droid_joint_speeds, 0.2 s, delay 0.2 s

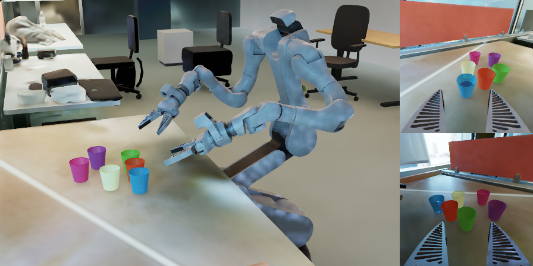R joints -65 -13 -14 -132 5 -69 20, 456 -12 155, 73 50 -47, 57 -82 1, 98. L joints 89 55 -21 -117 -50 40 -20, 446 312 156, 78 -40 -48, -45 -89 0, 100. Base. Camera 827 1818 813, -29 -89 -34, -95 31 0

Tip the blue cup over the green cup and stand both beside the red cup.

[0.00, 0.00, 0.00, 0.00, 0.01, 0.00, 0.00, 0.18, 0.00, 0.00, 0.00, 0.00, 0.00, 0.00, 0.00, 0.15, 0.000, 0.000, 0.00]
